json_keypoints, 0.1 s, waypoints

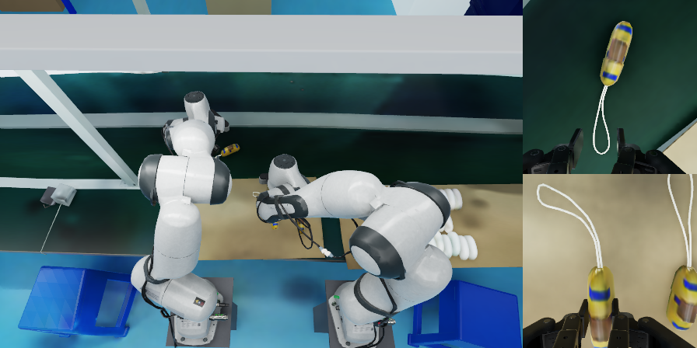R 310 7 82, -15 7 -99, 12 -99 -9, 27. L 615 298 74, -2 0 -100, -69 -72 1, 41. Camera -98 28 1248, 45 3 -89, 2 -100 -2
{"right": {"points": [328.4, -1.2, 200.3, 307.2, 30.0, 84.0, 312.8, -16.2, 80.0]}, "left": {"points": [617.5, 297.6, 194.4, 594.1, 276.1, 74.8, 636.1, 319.7, 74.1]}}

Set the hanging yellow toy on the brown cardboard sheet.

{"right": {"points": [314.3, -3.2, 154.0, 300.3, 6.6, 34.8, 301.0, -13.3, 34.8]}, "left": {"points": [618.2, 299.0, 175.6, 597.0, 276.9, 55.7, 638.4, 320.7, 55.4]}}
